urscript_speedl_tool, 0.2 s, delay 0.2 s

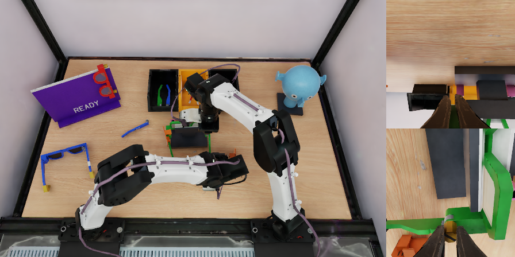R 61 867 492, 0 100 0, 2 0 100, 11. L 71 900 404, 0 72 69, -100 1 -1, 5. Camera 964, 1 87 50, 100 -1 0

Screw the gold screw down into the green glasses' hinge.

speedl(in_tool([0.000, 0.000, 0.000, 0.00, 0.00, -0.02]), a=5) # right
rq_move(236) # right
speedl(in_tool([0.000, 0.000, 0.000, 0.00, 0.00, 0.00]), a=5) # left
rq_move(255) # left
